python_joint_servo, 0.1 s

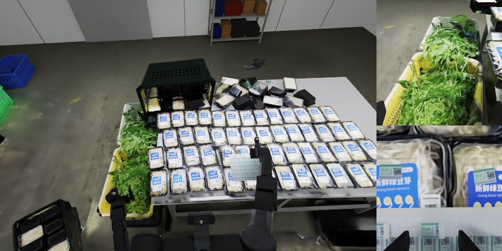R joints -46 25 2 -39 -18 19 62, 610 -434 126, 43 1 -90, 1 -100 -1, 43. L joints -15 -21 26 110 27 -4 -32, 365 442 212, 93 19 -33, 20 -98 0, 99. Camera -55 36 1335, 62 -1 -79, -3 -100 -2
right.servo_j([-0.797, 0.444, 0.028, -0.681, -0.320, 0.330, 1.084])
right.gripper.move(0.043)
left.servo_j([-0.270, -0.371, 0.451, 1.913, 0.476, -0.069, -0.558])
left.gripper.move(0.099)

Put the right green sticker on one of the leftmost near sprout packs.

right.servo_j([-0.802, 0.438, 0.037, -0.657, -0.313, 0.333, 1.068])
left.servo_j([-0.283, -0.395, 0.470, 1.901, 0.492, -0.079, -0.563])
